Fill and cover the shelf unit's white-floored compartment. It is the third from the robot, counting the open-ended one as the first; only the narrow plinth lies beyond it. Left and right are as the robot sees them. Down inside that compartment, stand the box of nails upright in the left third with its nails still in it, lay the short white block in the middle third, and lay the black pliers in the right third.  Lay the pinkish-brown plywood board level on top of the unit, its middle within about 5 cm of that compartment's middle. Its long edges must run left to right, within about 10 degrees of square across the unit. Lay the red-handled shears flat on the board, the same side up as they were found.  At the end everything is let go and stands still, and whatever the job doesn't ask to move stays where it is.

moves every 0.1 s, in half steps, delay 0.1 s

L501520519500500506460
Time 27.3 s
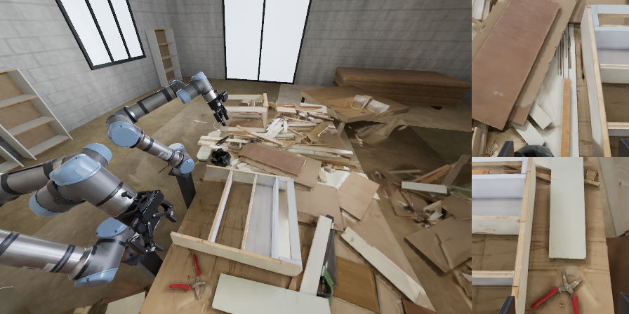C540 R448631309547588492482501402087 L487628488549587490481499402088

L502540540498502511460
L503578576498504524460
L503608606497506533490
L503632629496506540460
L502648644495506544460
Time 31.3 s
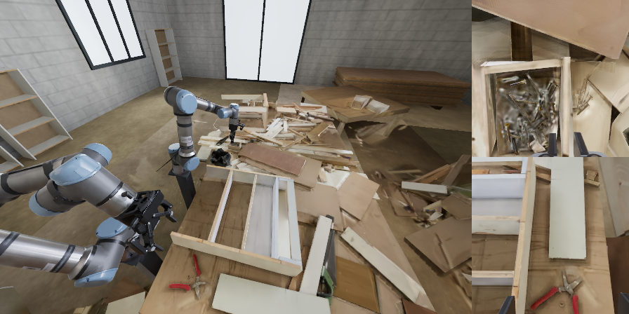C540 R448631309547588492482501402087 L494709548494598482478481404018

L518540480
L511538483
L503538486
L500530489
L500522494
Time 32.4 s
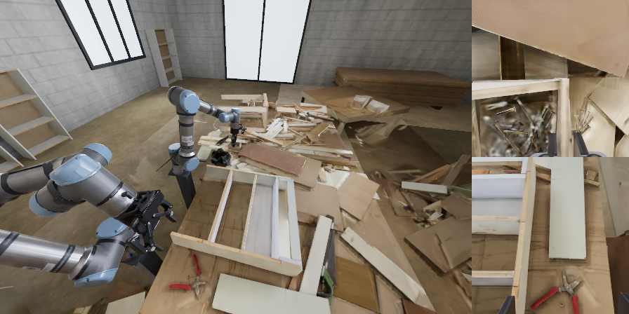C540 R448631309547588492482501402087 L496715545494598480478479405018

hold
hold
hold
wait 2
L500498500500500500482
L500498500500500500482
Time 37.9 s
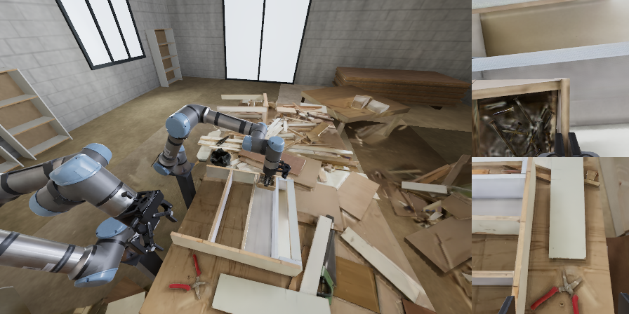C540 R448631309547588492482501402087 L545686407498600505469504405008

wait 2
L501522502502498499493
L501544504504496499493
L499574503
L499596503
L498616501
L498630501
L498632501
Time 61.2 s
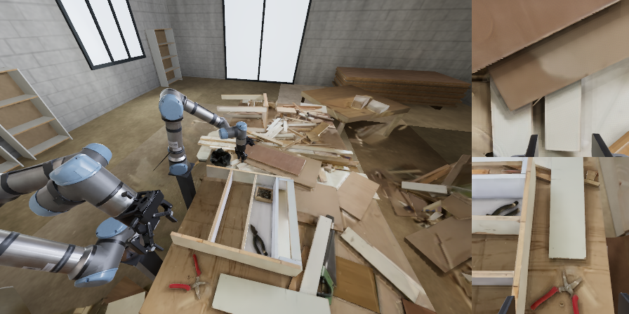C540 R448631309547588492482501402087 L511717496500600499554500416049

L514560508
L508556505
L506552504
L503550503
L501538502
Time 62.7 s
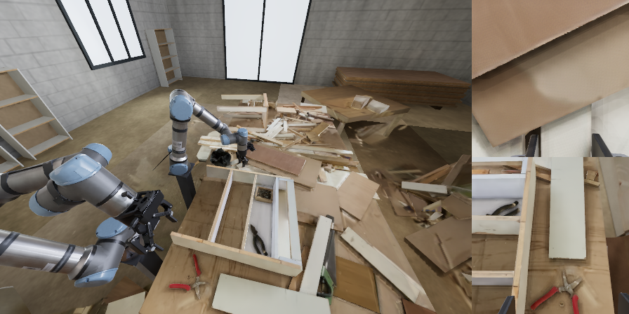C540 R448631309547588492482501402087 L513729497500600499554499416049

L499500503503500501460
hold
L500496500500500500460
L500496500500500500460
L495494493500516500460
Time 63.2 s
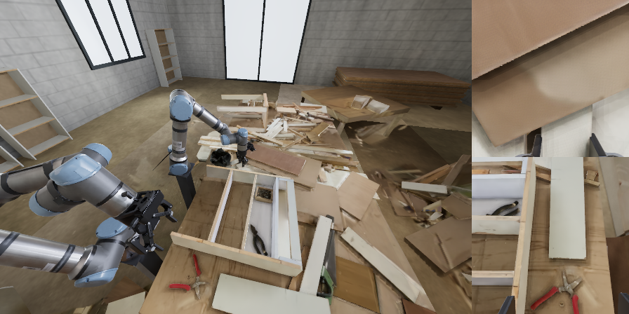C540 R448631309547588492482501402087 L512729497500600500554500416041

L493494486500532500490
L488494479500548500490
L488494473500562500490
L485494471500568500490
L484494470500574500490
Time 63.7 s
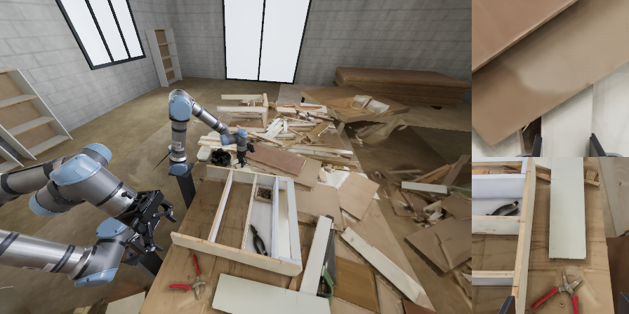C540 R448631309547588492482501402087 L511729495500600500535500406041

L484494470500576500490
L484494470500576500490
L489468476500560500490
L493444481500542500490
L501416485500524500490
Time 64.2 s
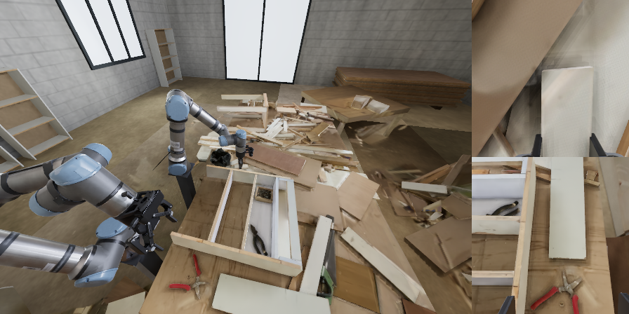C540 R448631309547588492482501402087 L508727490499600500500500400041

L508396486500514500490
L516364481499506498490
L523338476
L531320458
L540310440499502498490
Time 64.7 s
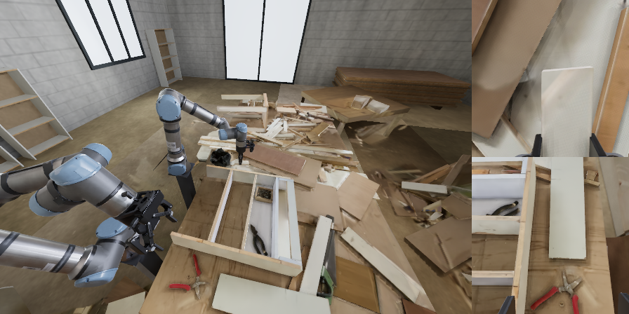C540 R448631309547588492482501402087 L510709488499600500495500400041

L552336398500506500490
L561364360500508500490
L570406322501512502490
L575440295501512502490
L580464278501514502490
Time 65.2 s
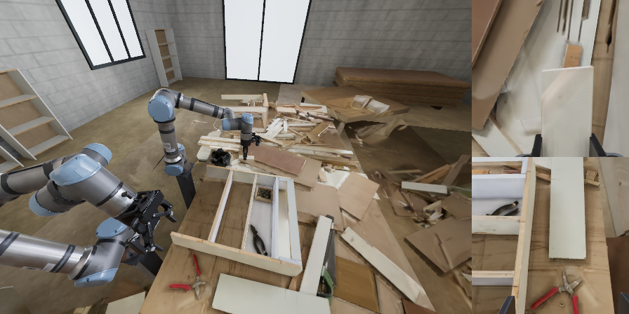C540 R448631309547588492482501402087 L519689469499600500491500400041

L581478269501514502490
L581486265501514502490
L580490261501516502490
L572494264501514502490
L564496265501514502490
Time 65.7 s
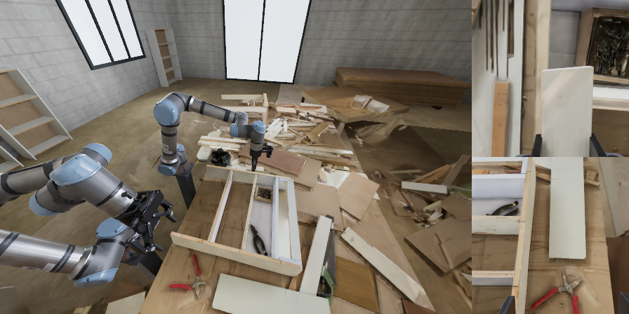C540 R448631309547588492482501402087 L531686435497600500483500401041

L549504270501510502490
L535508274500508500490
L516516279
L501522284
L492522313
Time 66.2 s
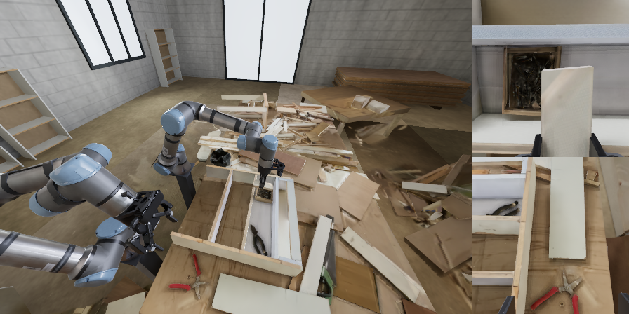C540 R448631309547588492482501402087 L538688402497600501479500402041

L488520342
L489514391
L492508433
L494502462
L497500480
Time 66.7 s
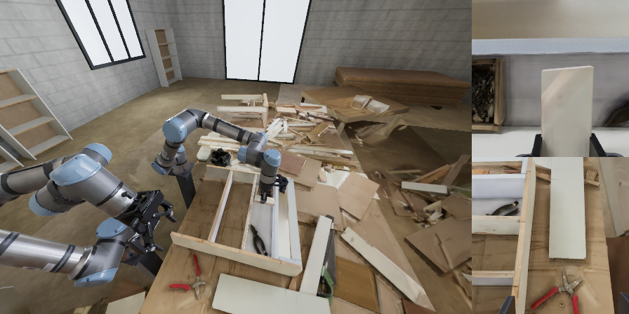C540 R448631309547588492482501402087 L536691383497600501478500402041

L498498490
L500496494
L499496496
hold
hold
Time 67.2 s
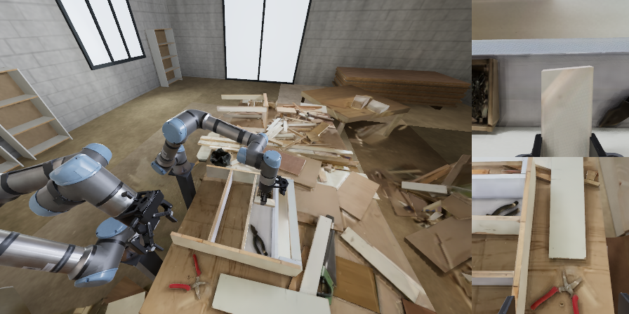C540 R448631309547588492482501402087 L536690382497600501478500402041

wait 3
L499522503
L499544503
L499570503
L499590503
L499608503
L499620503
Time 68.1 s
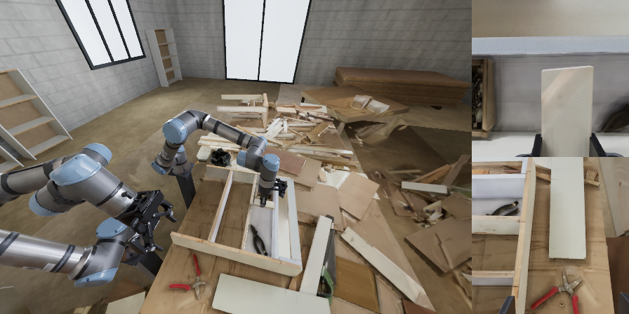C540 R448631309547588492482501402087 L536698382497600501478500402041

L499626503
L499628503
L499620503
L499610503
L499590503
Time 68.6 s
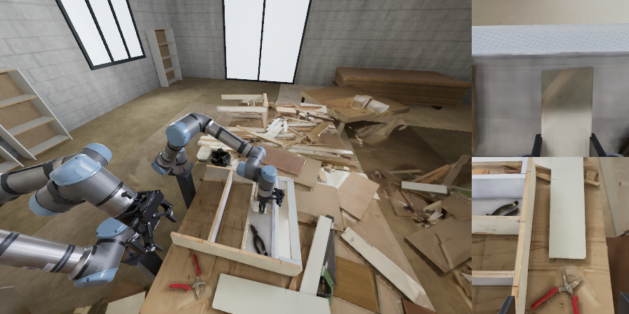C540 R448631309547588492482501402087 L536716382497600501478500402041

L499572503
L499556503
L499546503
L499534503500500500514
L499524503500500500513
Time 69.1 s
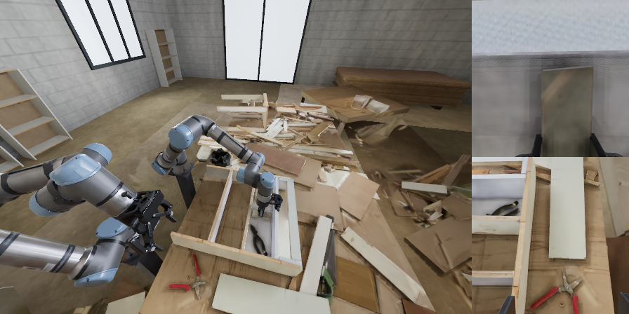C540 R448631309547588492482501402087 L536725382497600501478500402041

L499516503500500500513
L499510503500500500513
L501508502500500500512
L501506502
L501504502
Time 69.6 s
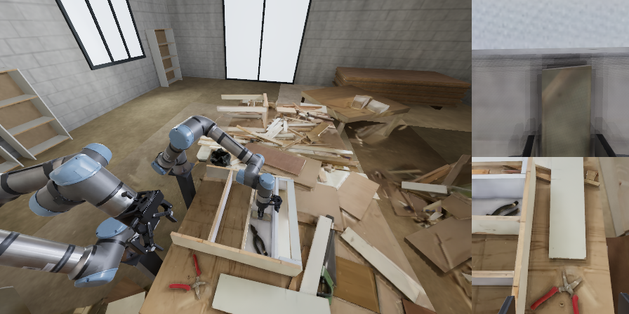C540 R448631309547588492482501402087 L535727382498600500478500402054

hold
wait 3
L500468500
L500436500
L500388500
L504344499
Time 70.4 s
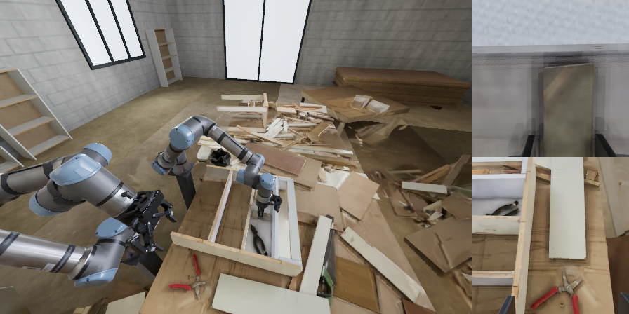C540 R448631309547588492482501402087 L535724383497600501478500402054

L501320504497498499500
L499306509
L489324551490488495500
L478348591485480493500
L468392642477468489482
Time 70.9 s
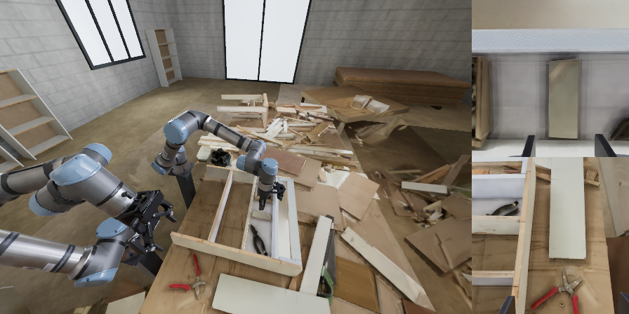C540 R448631309547588492482501402087 L535698386498600498481498402054

L458430680470460488482
L453456705467456485482
L449472719465454485490
L446480727462452484493
L445484730462452484500
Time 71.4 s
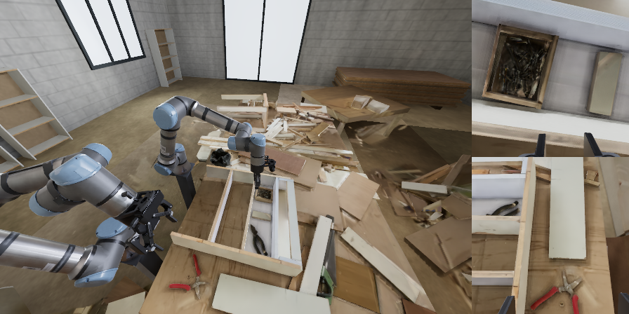C540 R448631309547588492482501402087 L529690415506598483502483402036

L445486730462450484500
L445488730462450484500
L445488730462450484500
L445488730461450482500
L445488730463450482500
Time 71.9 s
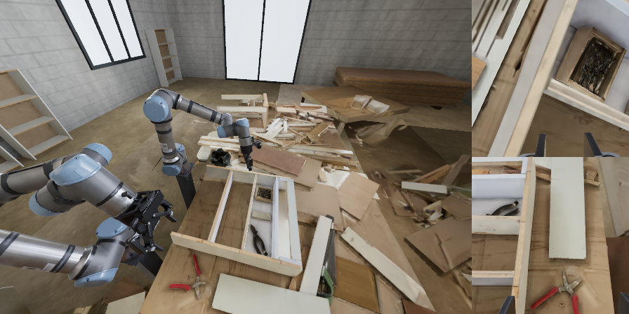C540 R448631309547588492482501402087 L521688450520592467524463410036

L447488731463450482500
L447488731463450482500
L447486731464450484500
L447486731462450484500
L448486733462450484500
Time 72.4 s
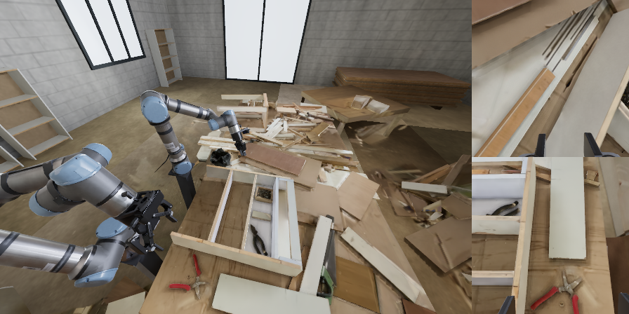C540 R448631309547588492482501402087 L514687485537582457542444428036

L449492724464452484500
L452496716467454485500
L457512695469460486500
L464528678474464488500
L473558651479472491500
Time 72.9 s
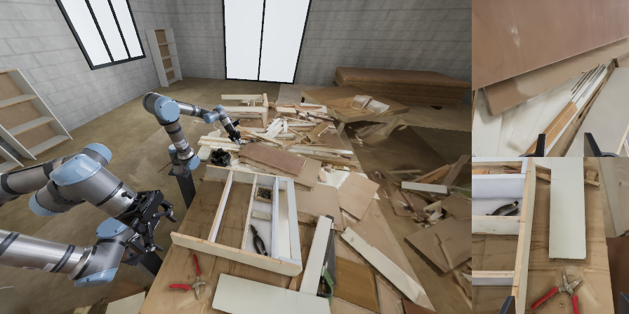C540 R448631309547588492482501402087 L507687517553571454551430451036

L482584628482478492500
L492610599490484495500
L499628577492490496500
L503626554497494497500
L505616541
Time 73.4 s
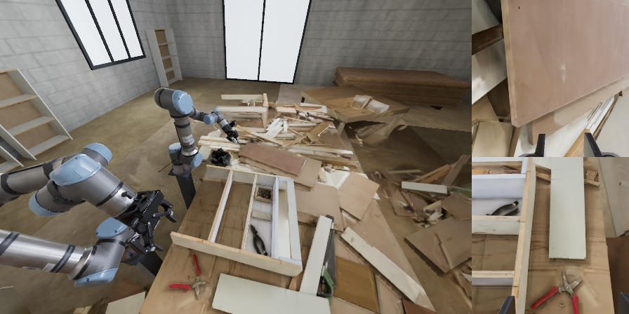C540 R448631309547588492482501402087 L505701534560566455553425461036

L503584525
L501554515
L501530508
L501514504
L501506502
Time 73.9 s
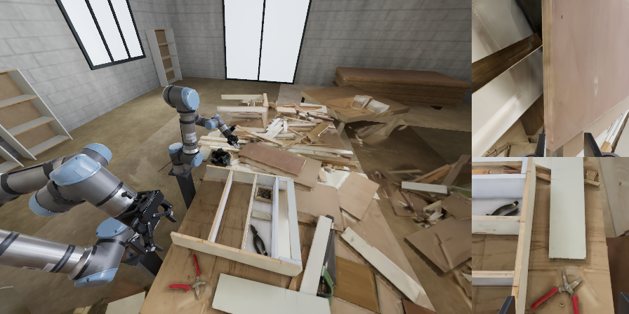C540 R448631309547588492482501402087 L505711537561565455553424461036

hold
hold
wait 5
L515510494
L529522487
L544534481
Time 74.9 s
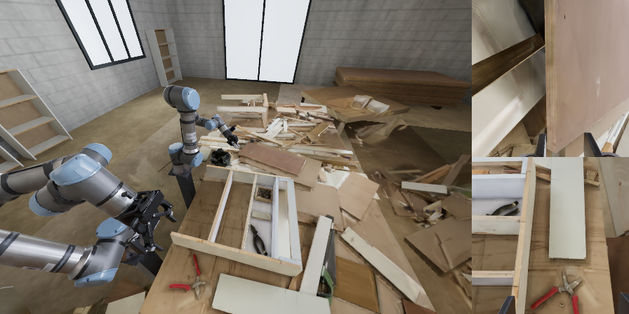C540 R448631309547588492482501402087 L506712537561565455553424461036

L553544476
L549544476
L545542477
L537538480
L534534481
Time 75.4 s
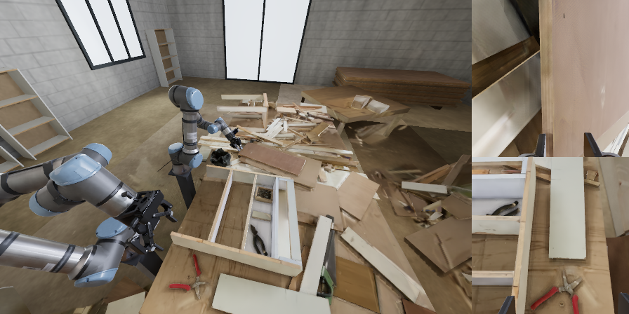C540 R448631309547588492482501402087 L513718534561565455553424461036

L524524485
L519514489
L512506491501502502464
L507502495501502502464
L504502499501502502464
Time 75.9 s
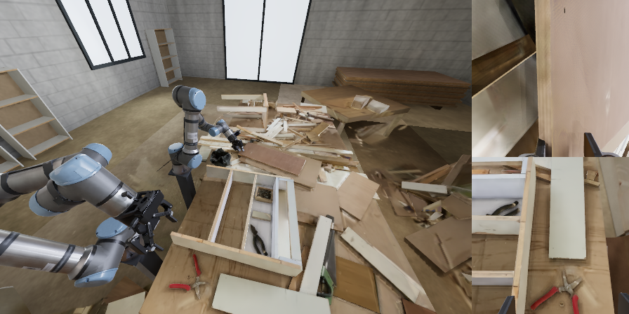C540 R448631309547588492482501402087 L516720532560566455553425461036

hold
L502502499500500500476
L502502499500500500477
L502502499500500500477
L500502500500500500477
L491502488500496500490
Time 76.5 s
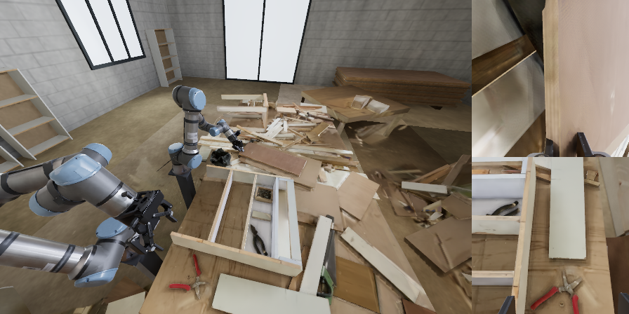C540 R448631309547588492482501402087 L516720531560566455553425461024

L481502477498494501490
L472502466498490501490
L465500458497488499490
L462500456499488498490
L462500456499488498490
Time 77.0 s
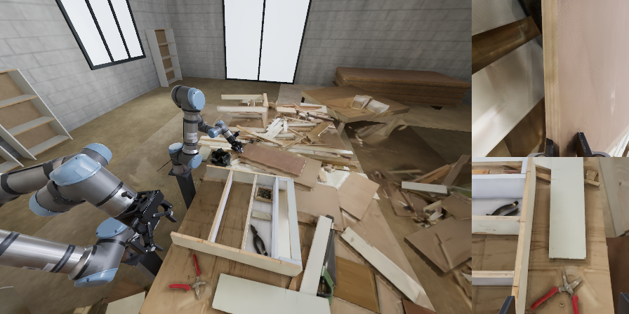C540 R448631309547588492482501402087 L513721527562566456555425463023

L471500468499490498523
L480498480500494500523
L489498489500496500524
L493498494500498500524
L497498497500498500519
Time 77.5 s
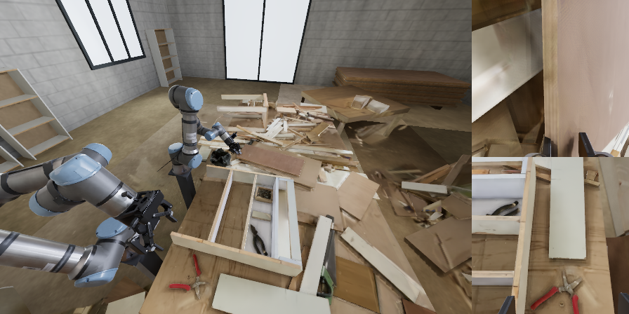C540 R448631309547588492482501402087 L510721523563565459556424466042

L497498499500500500505
hold
hold
hold
hold
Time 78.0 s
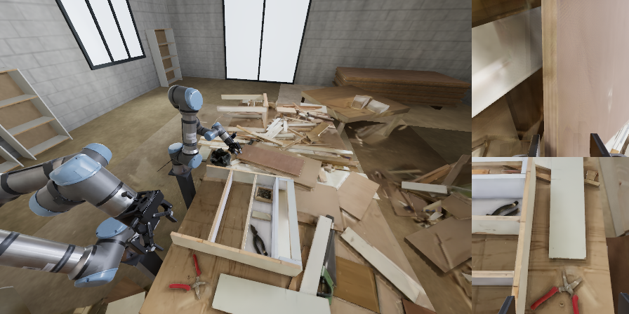C540 R448631309547588492482501402087 L509721523563565459556424466047

hold
hold
L510496509498500494500
L520492518494500489500
L529492521493500486500
L534494522490500485500
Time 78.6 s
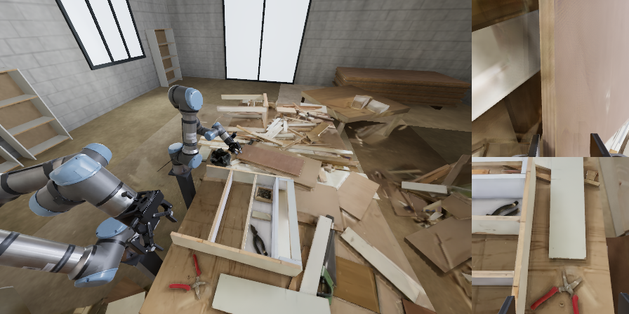C540 R448631309547588492482501402087 L511720524565563458554423466047

L534502511493500488500
L533510503495500493500
L530516493
L529520487
L523506487499500498500
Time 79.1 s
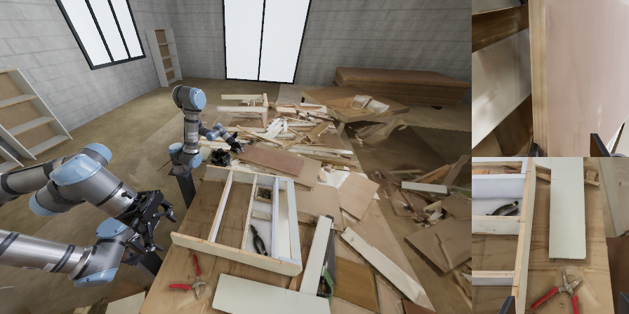C540 R448631309547588492482501402087 L515721525568559456550419469047

L519492487499500496500
L513472489495502493500
L509456490494502489500
L509434490492502484500
L509414490490502480500
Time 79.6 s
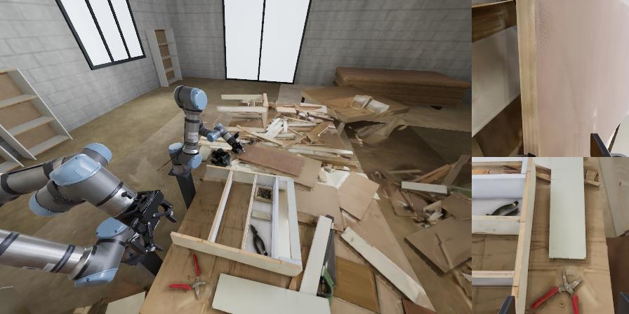C540 R448631309547588492482501402087 L518718524569556455547417470047

L509406490490500478500
L509404490487500477500
L507416491488500479460
L506430493491500482460
L504440494492502484460
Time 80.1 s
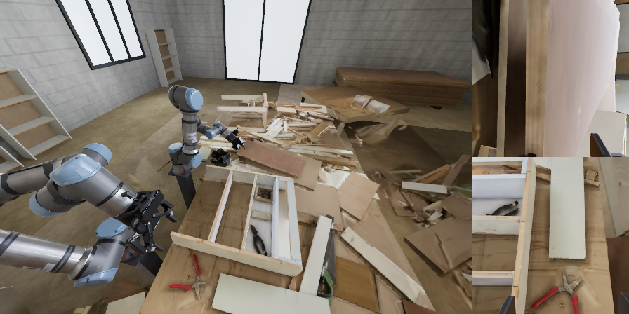C540 R448631309547588492482501402087 L519705522575546452538411475047

L503446497493502486490
L508432493493502486465
L511416489492500484479
L516400486492500484483
L520388484493500486485
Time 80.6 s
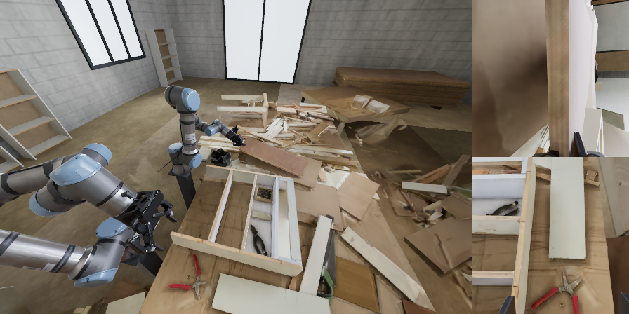C540 R448631309547588492482501402087 L520695521577538449531408478016

L522390483493500488485
L523396481495500491486
L518422485498500494490
L513448489
L508470493
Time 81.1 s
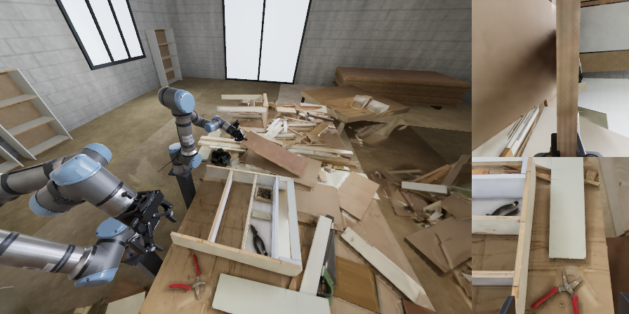C540 R448631309547588492482501402087 L522681519579533449527406480014

L505482496
L503490497
L502494499
L502496499
hold
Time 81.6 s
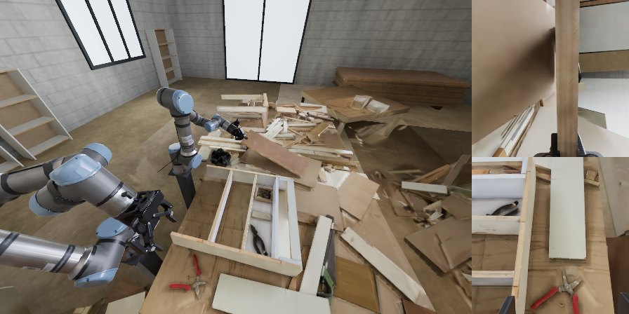C540 R448631309547588492482501402087 L523679519579533449526406480014

hold
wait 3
L503480497502500506490
L508458493503500509490
L519426487508500516490
L527398479511500524490
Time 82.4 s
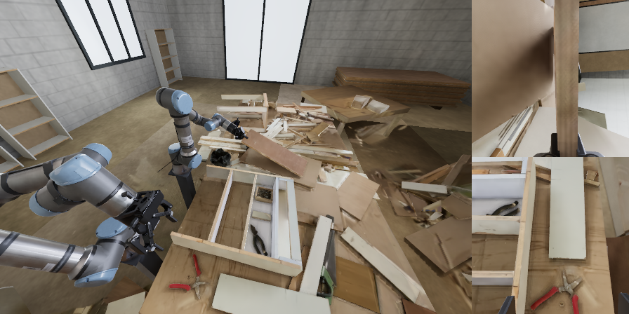C540 R448631309547588492482501402087 L524676518579535449528406479015

L537380473514498527490
L545368466516498530490
L554362461516498532490
L559360459516496532490
L566362454516496532490
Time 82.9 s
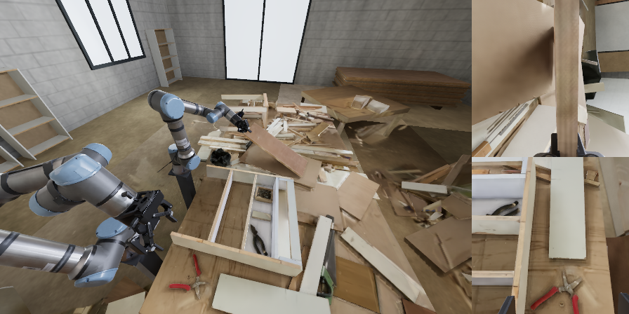C540 R448631309547588492482501402087 L531658514572550452541413473014

L570364453519496534490
L576368451519496534490
L579372449519498534490
L583376448518498532490
L584378445516498532490
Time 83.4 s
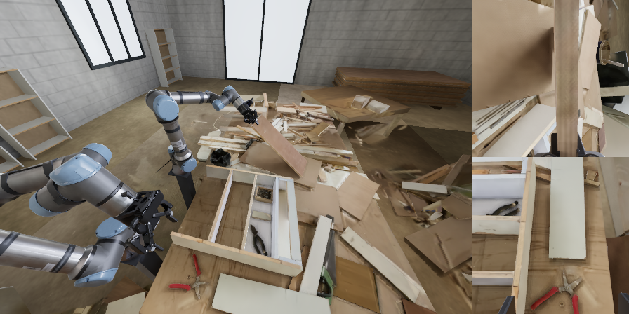C540 R448631309547588492482501402087 L542637507563565458556424466014

L561372456512502527490
L538366465508504522490
L508362476504508516490
L487362481500510511490
L472366470498516507490
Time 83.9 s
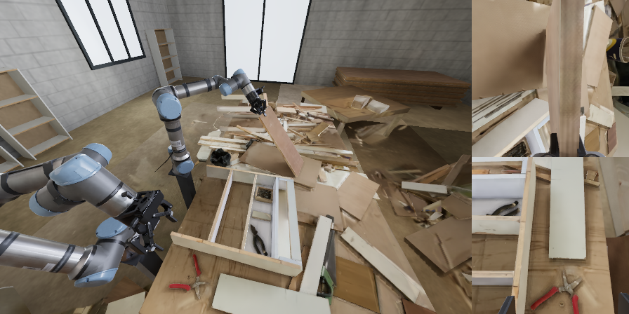C540 R448631309547588492482501402087 L549618501554574461564433461016

L462370456497520503490
L460384427497524503490
L457396403496528501490
L458414381496532501490
L459428366496534501490
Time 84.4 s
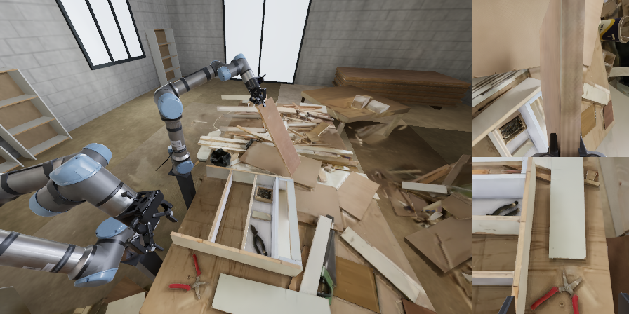C540 R448631309547588492482501402087 L543600491547575453560434455017

L461442355498538501490
L463454349499540503490
L464466345499542503490
L465474342501544502490
L466482340500546500490
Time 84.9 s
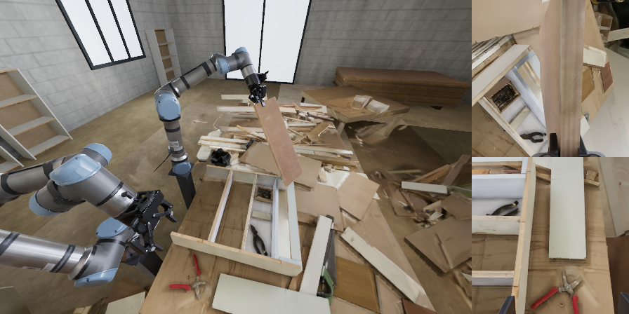C540 R448631309547588492482501402087 L538592469536575444550434444017

L468488339500546500490
L470494338500548500490
L472498338500548500490
L472500338500550500490
L472502338500550500490
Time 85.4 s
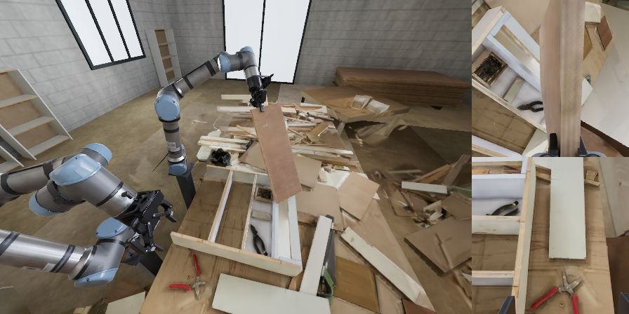C540 R448631309547588492482501402087 L533591445522575437535434434017

L470504338500550500490
L470506338500550500490
L470508345500548500490
L472510350500548500490
L471516359500544500490
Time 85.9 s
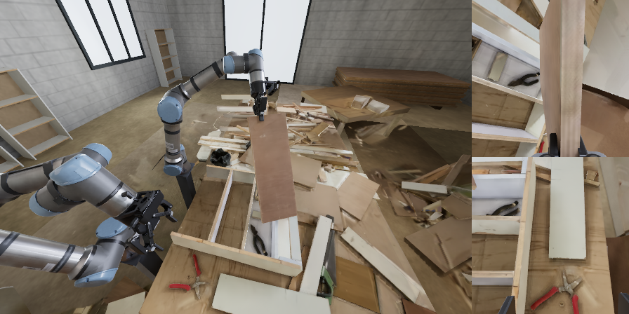C540 R448631309547588492482501402087 L529591421505575434517434427017

L471520366500542500490
L470528373500540500490
L470532379500538500490
L473532399500532500490
L478530417500526500490
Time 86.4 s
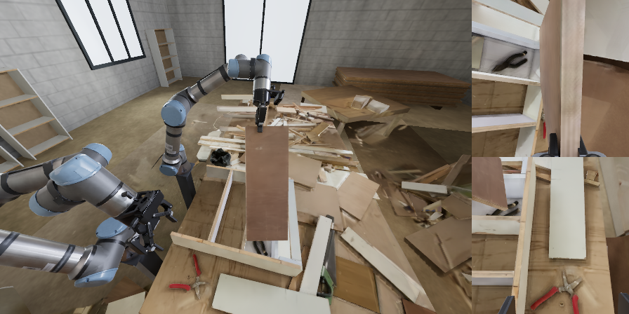C540 R448631309547588492482501402087 L525595401491575434501434425017

L485522444500518500490
L491514465500512500490
L495508481500506500490
L497504491
L499504496
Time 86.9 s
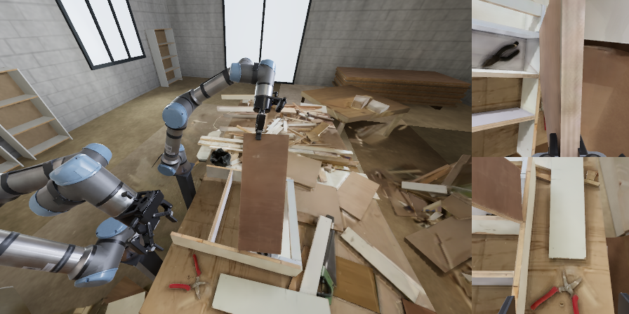C540 R448631309547588492482501402087 L523597394486574435496434425017

hold
hold
hold
hold
hold
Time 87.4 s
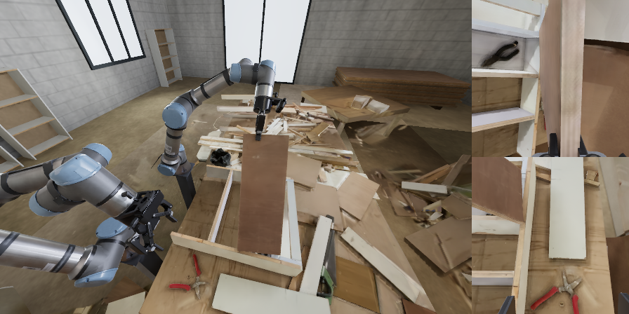C540 R448631309547588492482501402087 L523598394486574435495434425017

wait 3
L501508515
L502518527501498497490
L503528542500496496490
L504534550500496496490
L504540556
L505542558497498497490
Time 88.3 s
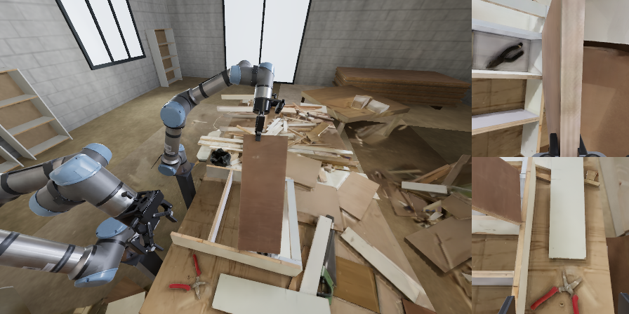C540 R448631309547588492482501402087 L523601399488575435496434425016

L505542558493498498490
L505542558489500500490
L507544559487500500490
L510548562484502502490
L518558572481504501490
